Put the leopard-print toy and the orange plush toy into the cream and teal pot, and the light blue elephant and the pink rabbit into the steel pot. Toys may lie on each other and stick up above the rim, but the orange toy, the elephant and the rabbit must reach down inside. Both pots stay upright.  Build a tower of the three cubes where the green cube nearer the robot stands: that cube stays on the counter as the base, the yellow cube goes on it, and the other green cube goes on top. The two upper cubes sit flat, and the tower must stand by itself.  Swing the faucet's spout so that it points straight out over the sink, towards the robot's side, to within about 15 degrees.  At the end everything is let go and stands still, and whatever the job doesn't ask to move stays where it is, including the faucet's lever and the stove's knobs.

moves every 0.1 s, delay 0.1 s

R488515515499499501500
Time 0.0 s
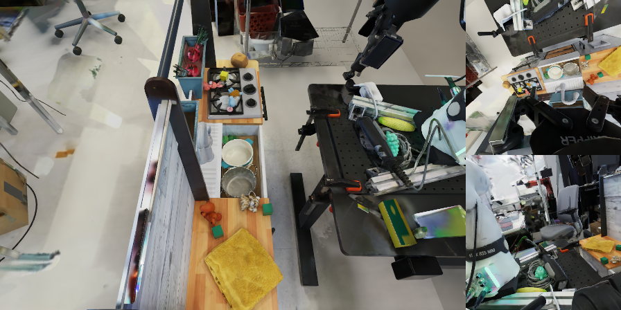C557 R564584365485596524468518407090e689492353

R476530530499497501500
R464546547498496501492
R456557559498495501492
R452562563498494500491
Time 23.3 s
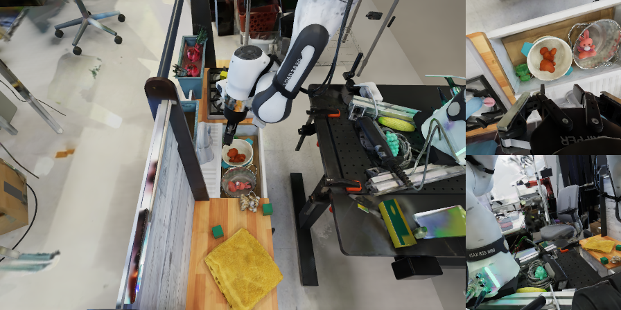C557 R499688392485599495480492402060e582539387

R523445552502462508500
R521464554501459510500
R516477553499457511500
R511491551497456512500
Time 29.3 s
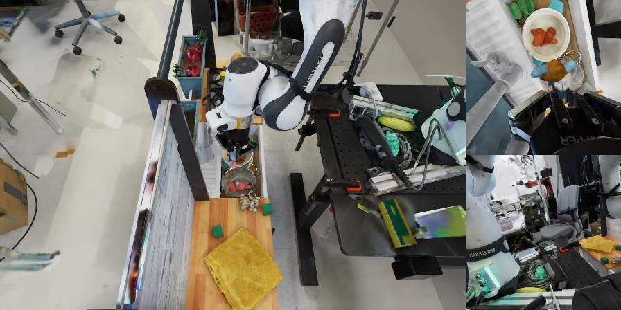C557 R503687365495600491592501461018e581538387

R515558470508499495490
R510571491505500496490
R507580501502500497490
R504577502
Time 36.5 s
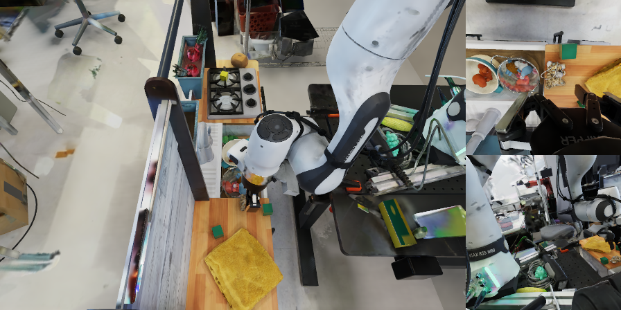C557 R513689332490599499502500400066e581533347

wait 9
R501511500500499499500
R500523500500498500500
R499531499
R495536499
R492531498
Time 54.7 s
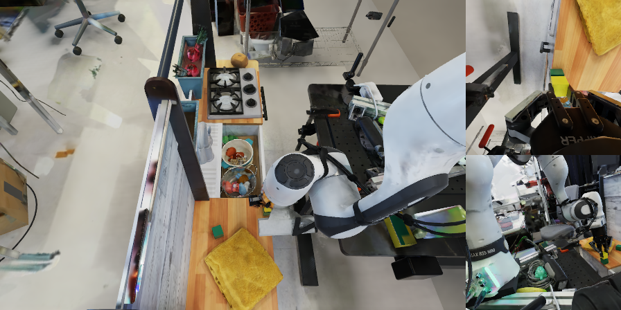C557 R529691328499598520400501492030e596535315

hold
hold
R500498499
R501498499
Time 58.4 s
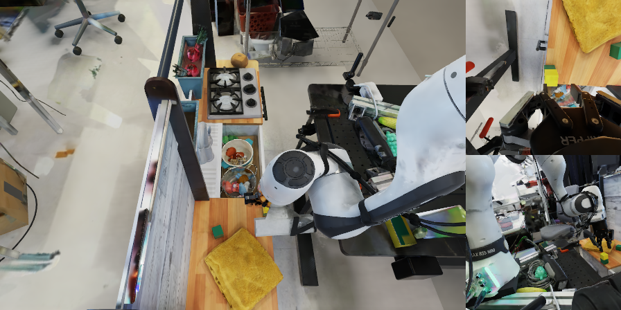C557 R525682325498597522401500489051e600532313

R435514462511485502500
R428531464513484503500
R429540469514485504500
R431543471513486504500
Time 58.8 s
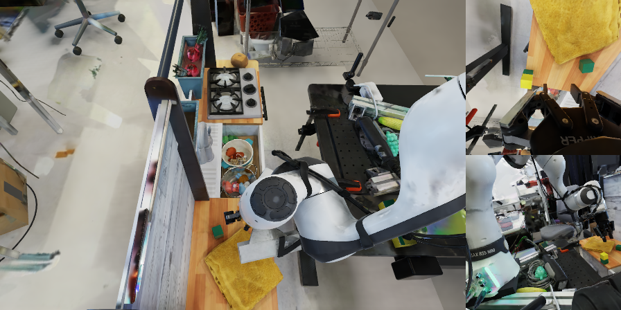C557 R510679313494596527403501475051e600537309

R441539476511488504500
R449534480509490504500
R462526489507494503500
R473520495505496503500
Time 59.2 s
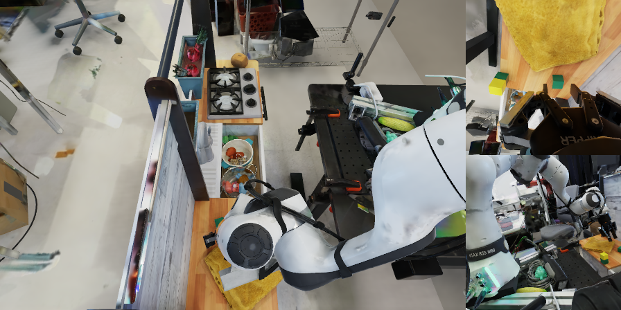C557 R495686305487593535407501464051e597554307

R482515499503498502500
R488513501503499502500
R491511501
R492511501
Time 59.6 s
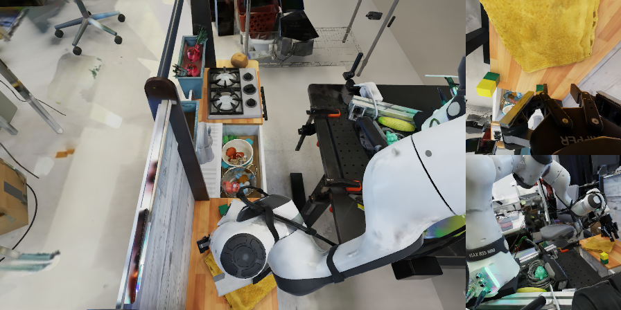C557 R493687305486592536407501463051e595559307

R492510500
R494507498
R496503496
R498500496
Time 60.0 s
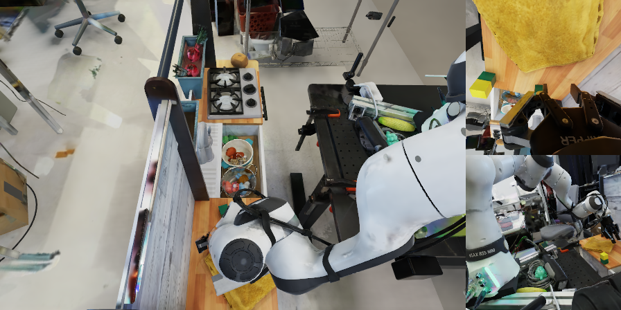C557 R491690306485591539407500462051e594562308

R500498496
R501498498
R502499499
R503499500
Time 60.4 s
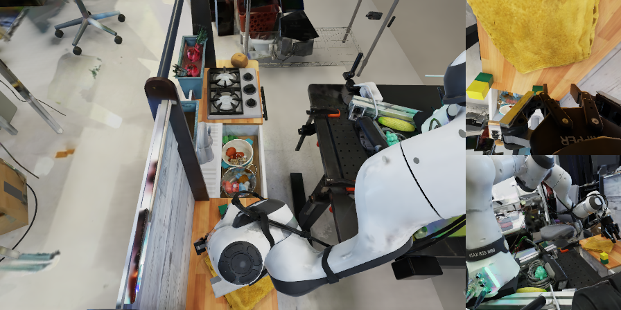C557 R490690305484591538407500462051e594563308

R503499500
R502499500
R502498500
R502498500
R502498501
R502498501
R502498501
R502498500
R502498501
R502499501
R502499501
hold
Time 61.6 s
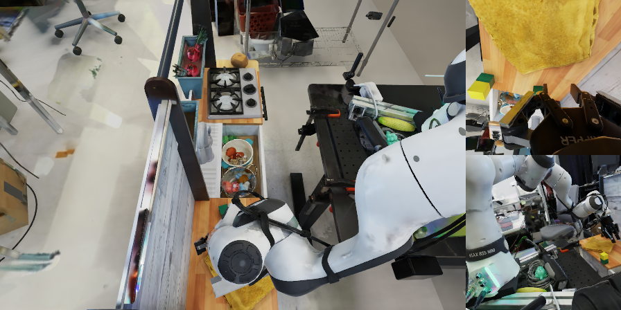C557 R491690305485591538407500462051e594562308

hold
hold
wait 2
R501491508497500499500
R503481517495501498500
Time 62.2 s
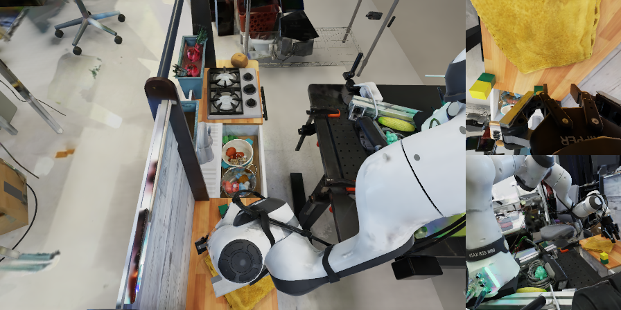C557 R491690305485591538407500463051e594561309

R507487535489503496500
R510495550483504494500
R512504550482504494500
R511507545483504495500
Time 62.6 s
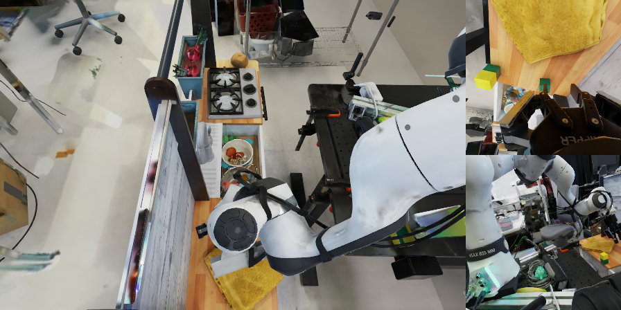C557 R493688317491595529406501466051e591553314

R508504526488502497500
R506501509492501499500
R504500498495500500500
R502500494497500501500
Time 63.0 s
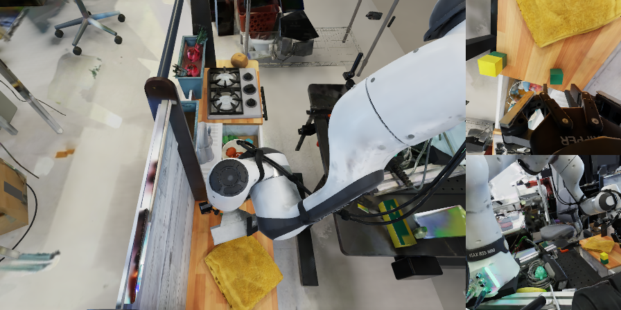C557 R495688325495598521405502468051e587548321

R500501497
R498501501
R498501503
R498501503
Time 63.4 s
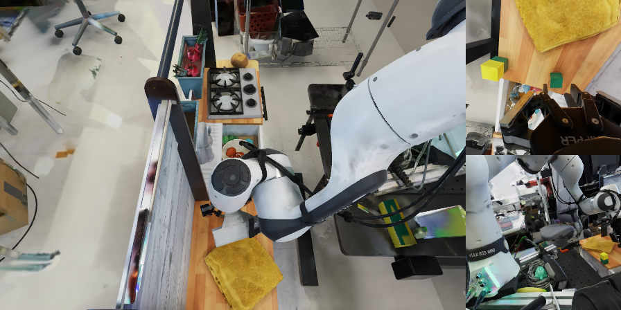C557 R496689323494598519405501468051e587548321

R498500503
R498500502
R498500501
hold
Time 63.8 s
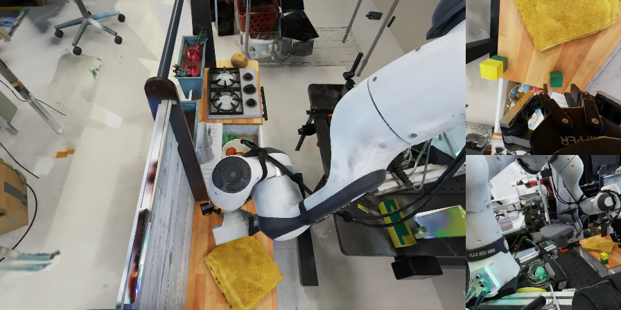C557 R495689324494598519405500468051e587548321

hold
hold
hold
R500502501
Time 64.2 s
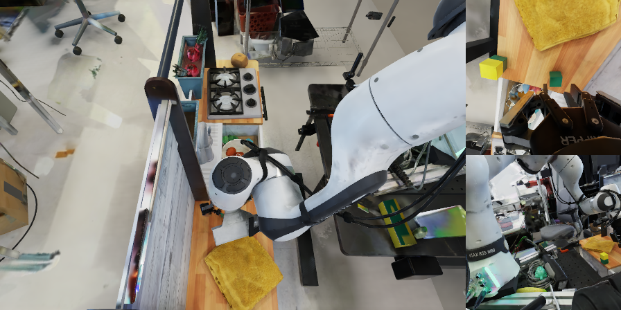C557 R495688324494598519405500468051e587548321

R500502501
R499514503
R498526506
R496534507
R493538507
R490533504
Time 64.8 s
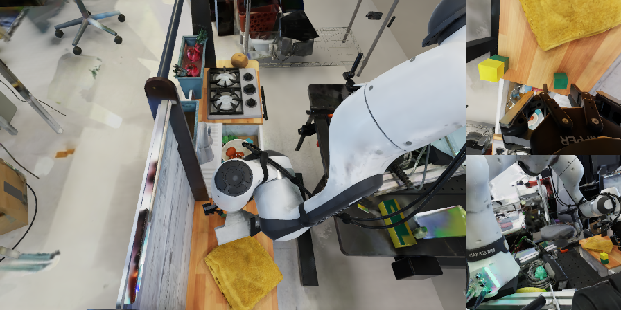C557 R497693326495598521405502468051e587551321

R489526501
R490519498
R492515497
R492510495497501500500
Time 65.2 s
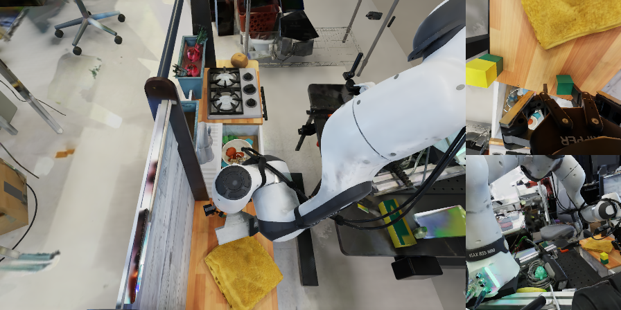C557 R496700328494597522406502467051e585556321

R492506495497501501500
R492504495497501501500
R493504495497501500500
R494504496498501500460
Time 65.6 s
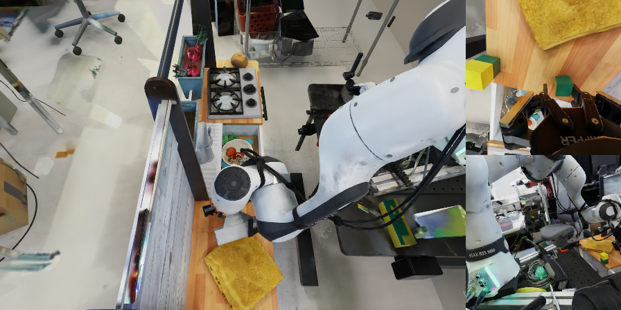C557 R495700327494598521405501467051e585558322

R496503498499501500460
R499502499500500500460
R501500499500500500463
R502499499500500499470
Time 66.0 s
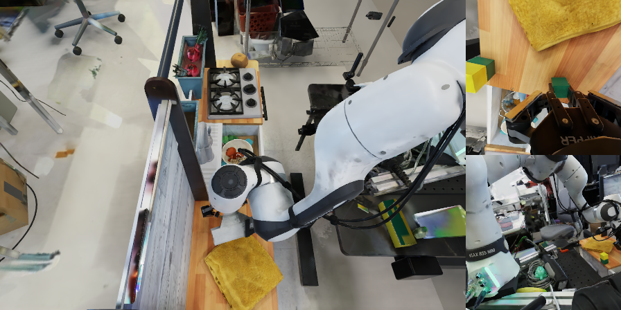C557 R494701327493598519405500468030e584559323

R502499500500500499471
R503487499501500499471
R505476499
R519459499501502499490
R534443500501505499490
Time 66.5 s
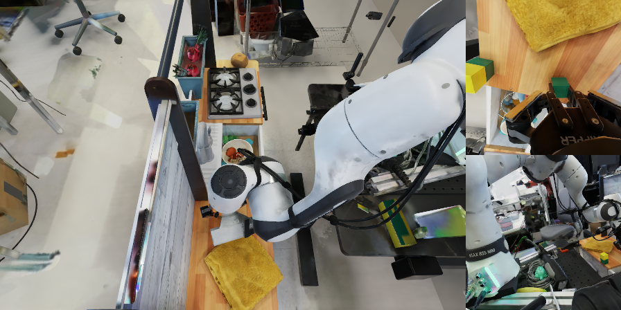C557 R493700326493598518405499468030e584557323

R558438504501508499490
R576439507502512499490
R589444510501514499490
R595448513501515499490
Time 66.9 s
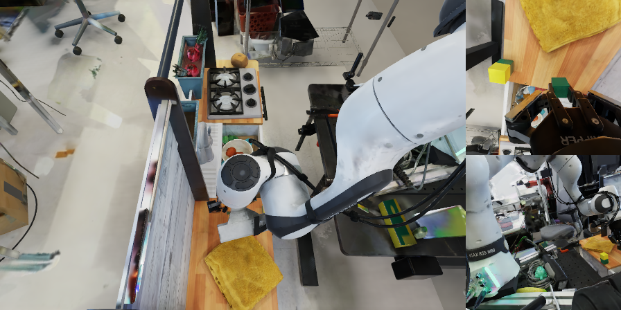C557 R504686325495598519403500475030e590542319

R586464514501513499490
R575479514500512500490
R553494512500508500490
R534504511500506501490
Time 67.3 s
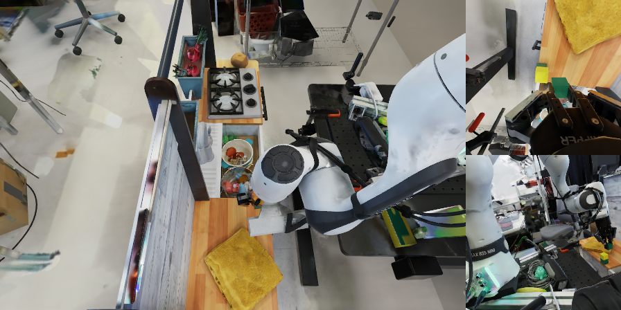C557 R524681327498598520401501485030e598530316

R520503508500504501490
R512499505500504501490
R508497504500503501490
R507496503500503501490
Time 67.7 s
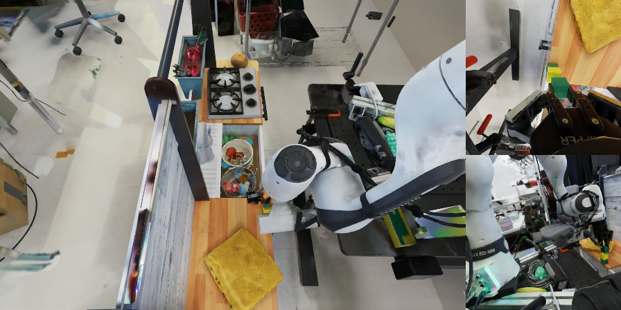C557 R527683328498598521401501486030e599529316

R507496503
R507496503
R506496503
R506496502
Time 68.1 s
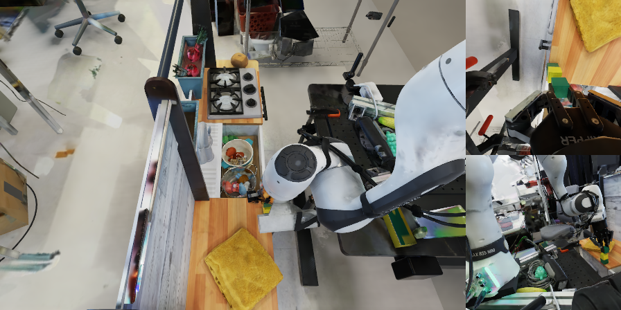C557 R528683328498598521401501488030e599529316

R504495500
R503494499
R501494499
R500496500
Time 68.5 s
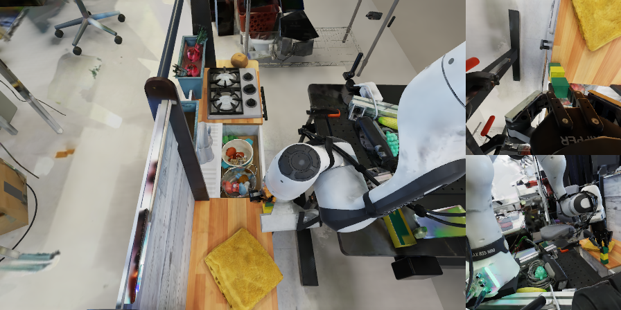C557 R529683328498598520401500488030e599528316

R500498502
R500500502
hold
hold
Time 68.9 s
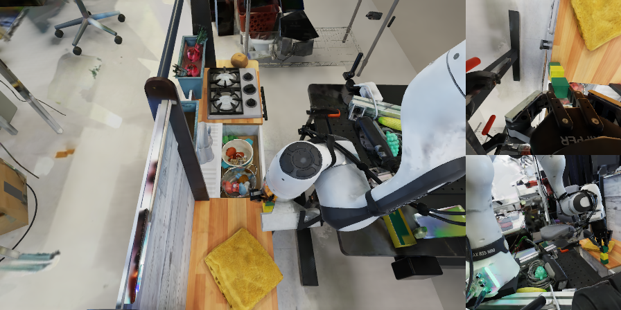C557 R529682328498598520401500489030e600527316

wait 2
R499504498
R499507495
R499510496
R499513496
R498514498
R498514498
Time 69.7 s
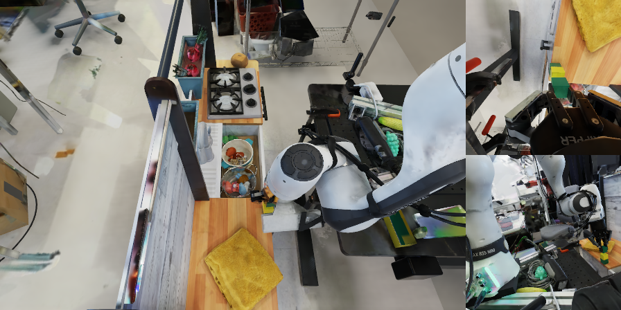C557 R530682328498598521401501488030e600527316

R496513497
R495512496
R494511496
R494510496
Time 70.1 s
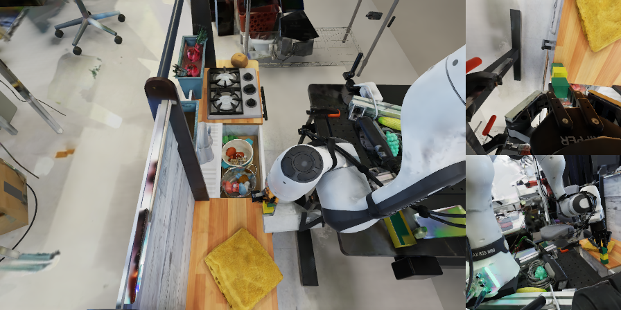C557 R530683328499598521401501488030e600528315

R494510496
R495509497
R496507498
R496504500
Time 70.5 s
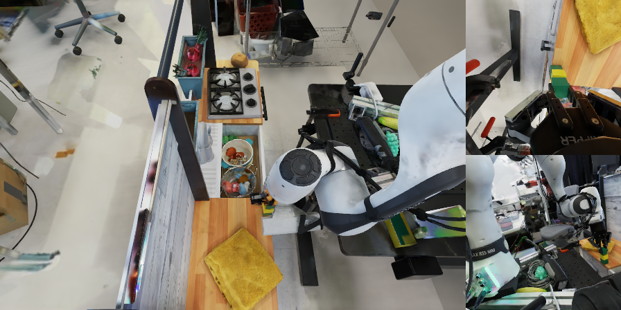C557 R529685327498598521401501488030e599530315

R497501501
hold
hold
R502498500
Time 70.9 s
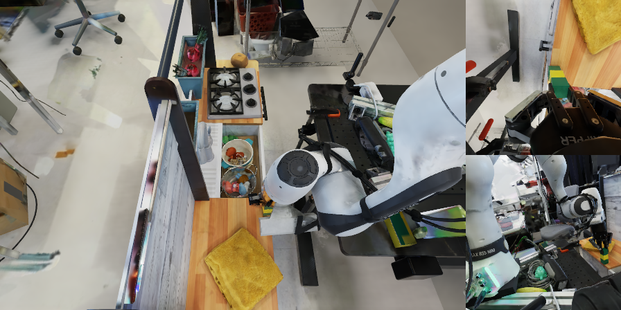C557 R528686327498598521401500489030e598531315

R502498499
R502498499
R502498499
R502498500
R502498500
R502498500
R502498500
R502498500
R502498500
R502498500
R502498500
R502498501
R501498501
hold
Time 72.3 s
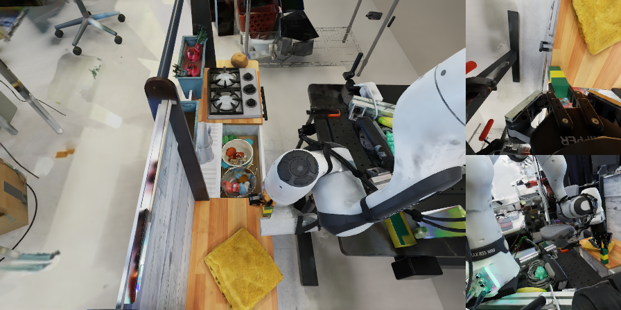C557 R529686327498598520401500489030e598531315

hold
hold
hold
hold
R500500501500499500521
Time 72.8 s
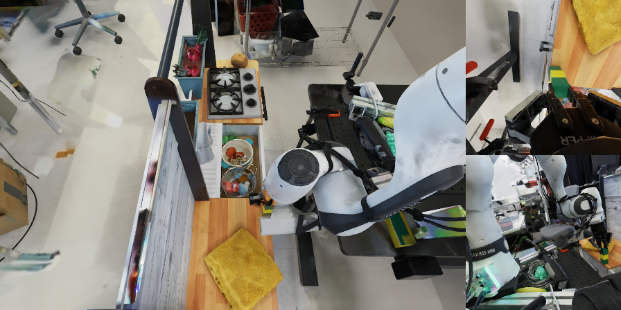C557 R529686327498598520401500489030e599530315

R500500501500499500521
R500499501500499500521
R500499500500500500513
hold
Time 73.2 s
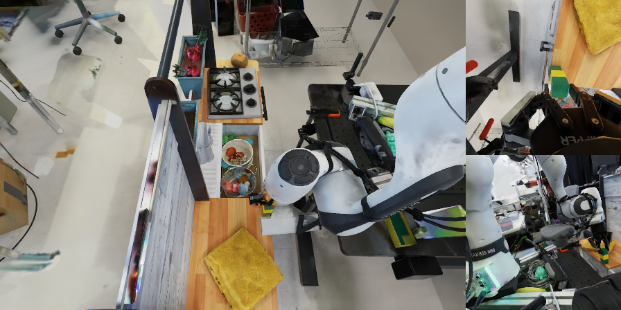C557 R529686327498598520401501488048e599530315

R499499500
R499485502
R498472503500499501500
R489452514500495503510
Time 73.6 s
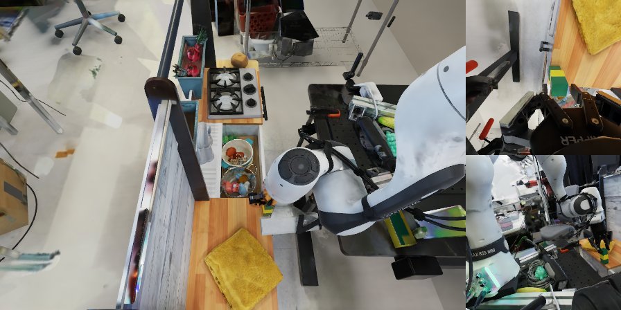C557 R528684327498598520401500488051e599529316

R482437524500491504510
R472435537500486507521
R466438547499482508513
R461446553498480510521
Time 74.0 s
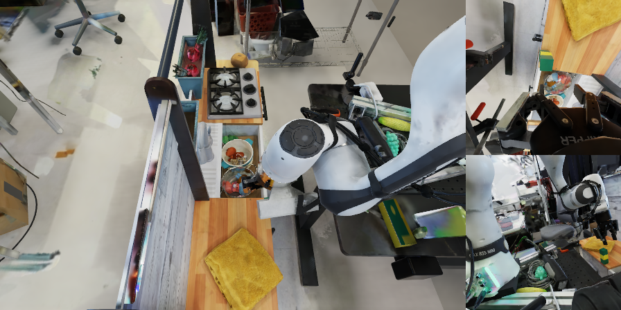C557 R519666336488597520403493476072e602518323

R458453557497478510511
R454460559496477511512
R451464558495476511500
R448471555495476511500
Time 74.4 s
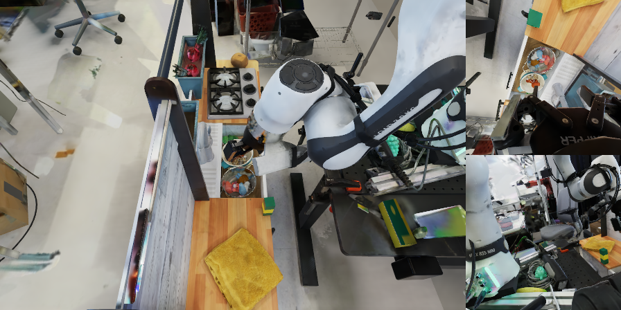C557 R508655352476596514411484458085e600511336

R444476554495477510500
R441489544496483508500
R438500535497489506500
R446511521498494503500
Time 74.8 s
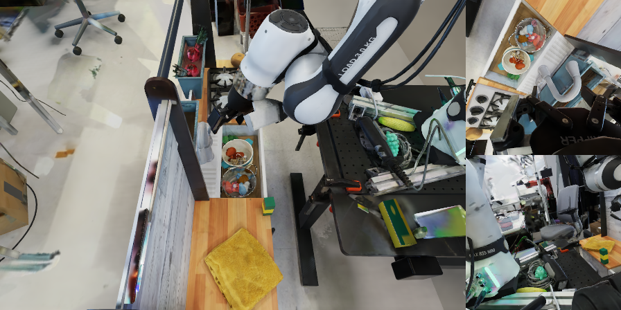C557 R492645371464593504425473440086e595510359

R454521509498497501500
R468524500
R478523498
R486519498
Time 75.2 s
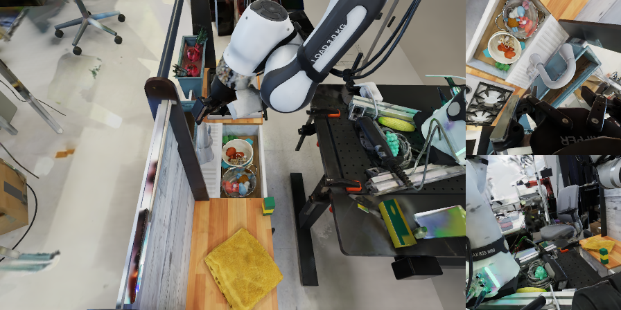C557 R483646374461592502427470438086e592513364

R490515499
R492513500
R493512500
R494512500
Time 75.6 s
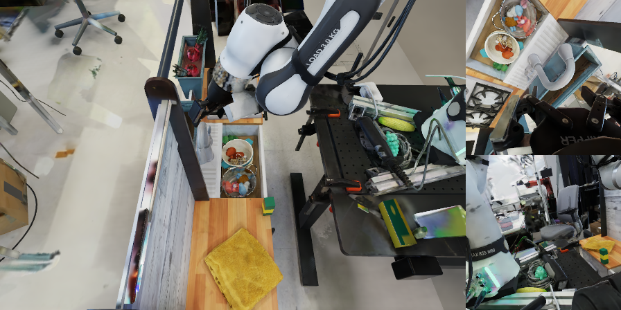C557 R481648374462592501427471438086e590516365

R496509500
R497506500
R499502500
hold
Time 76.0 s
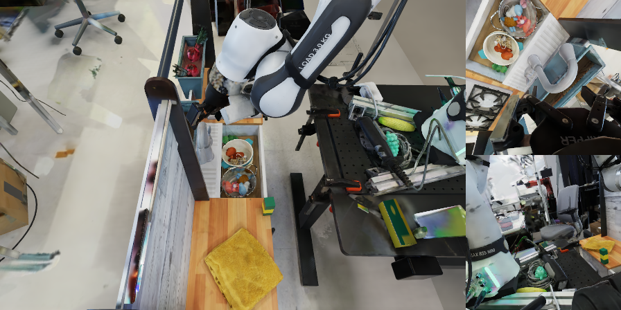C557 R480651374463593501426471439086e588518365

R501497499
R502497499
R502498499
R503498500
R503498500
R503498500
R503498500
R503498500
R503498500
R503498500
R503498500
R503498500
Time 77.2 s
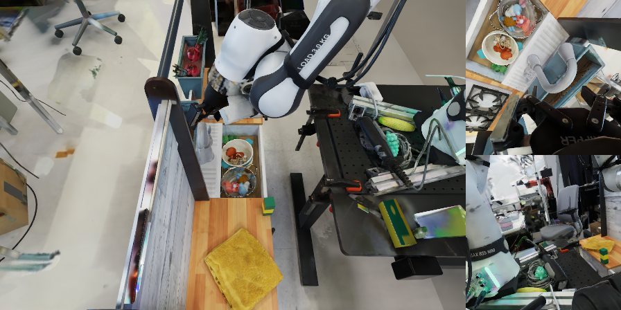C557 R480651374463593501427471439086e588518365

R502499500
hold
hold
hold
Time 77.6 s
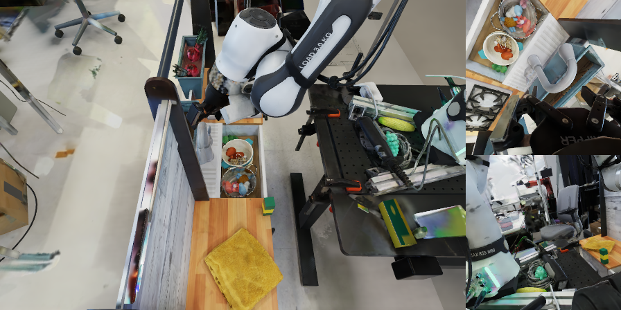C557 R480651374463593501427471439086e588518365

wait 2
R495511500
R491522500
R488533500
R484543499
R492536498502497500500
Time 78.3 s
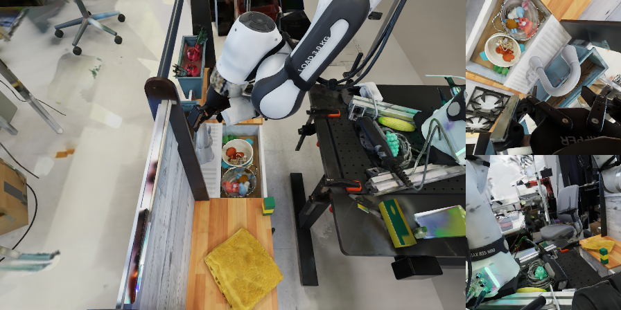C557 R481654374464593501426472439086e587519365

R500526498503494501500
R509515501505488500500
R516507503507483499500
R520504509507480498500
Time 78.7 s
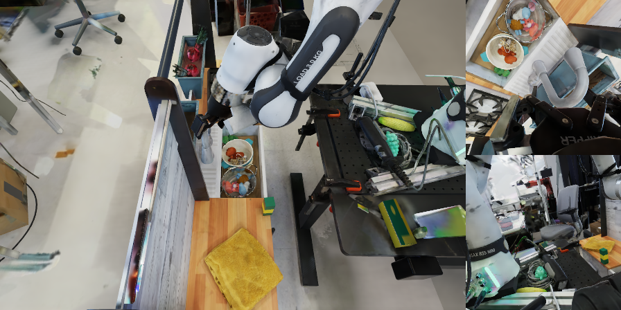C557 R484661373467594501431477431086e585522366

R524500514507478498500
R523497519507478497500
R522495523507478497500
R518495525507478496500
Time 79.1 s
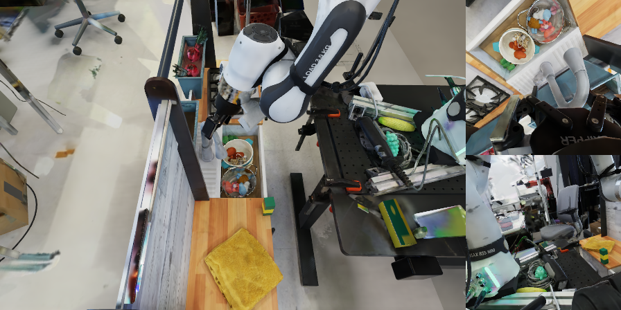C557 R490661378470595501448484416086e587520370

R515495526506477496500
R510496524505480496500
R506496522505482497500
R503498514503488498500
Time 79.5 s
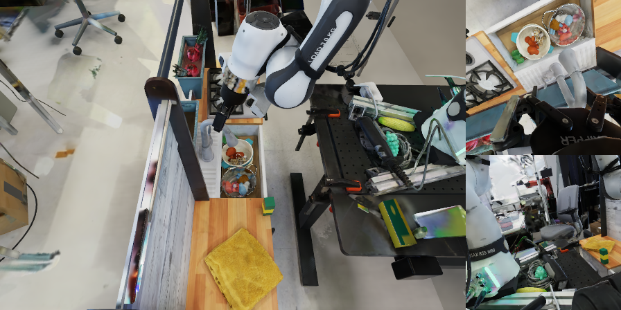C557 R494660385474597501466492406086e589518376

R500499507502493499500
R499500501501497500500
R498500499
R500491496
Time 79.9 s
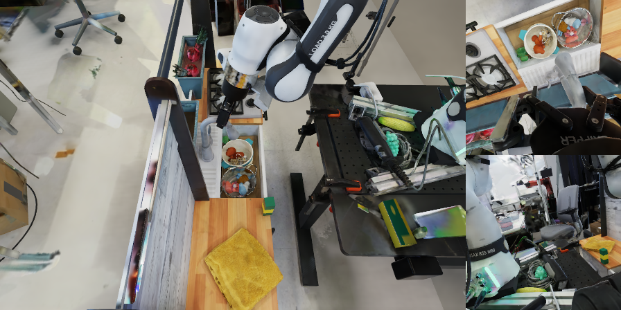C557 R494660387475597501470493405086e590518378

R503482492
R513468491
R523456491
R531453493
